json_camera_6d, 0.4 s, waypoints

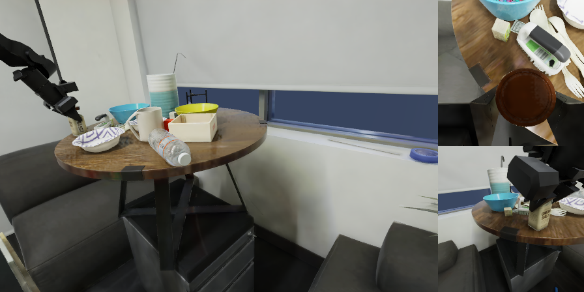R -535 -104 801, 36 66 66, 77 19 -61, 41. Camera 230, -5 -93 -36
{"arm": {"position": [-0.535, -0.104, 0.801], "rotation": [0.526, -0.730, 0.435, 0.770, 0.192, -0.609], "gripper": 0.041}}

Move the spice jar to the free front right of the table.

{"arm": {"position": [-0.535, -0.113, 0.796], "rotation": [0.523, -0.731, 0.439, 0.773, 0.190, -0.606], "gripper": 0.000}}
